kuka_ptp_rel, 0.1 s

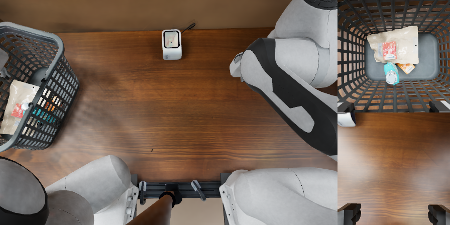R joints 1 -38 0 -160 0 120 45, 323 -242 321, -3 0 -100, 2 -100 -1, 78. L joints 30 -21 14 -145 6 124 13, 296 542 330, 0 0 -100, 95 -31 0, 78. Camera 23 29 896, 32 1 -95, -2 -100 -1

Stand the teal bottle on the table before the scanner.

L: PTP_REL {A1 0.06, A2 0.37, A3 0.14, A4 -0.66, A5 0.01, A6 1.04, A7 0.12}
